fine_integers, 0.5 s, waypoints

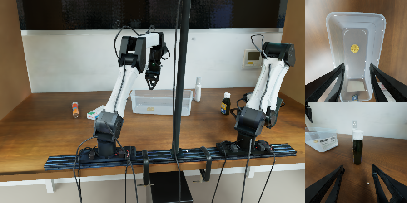R 284 -338 49, 92 34 -18, 35 -94 -1, 61. L 431 63 141, 11 10 -99, 98 -20 9, 52. Camera -704 150 511, 92 -8 -37, -8 -100 0
28410,-33765,4949,-22135,-3897,-18502,6091,43084,6284,14078,-24126,-19816,-2338,5207

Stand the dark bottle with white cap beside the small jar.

33798,-32460,3844,-23076,-3322,-18077,6154,43086,6284,14072,-24140,-19808,-2337,5212
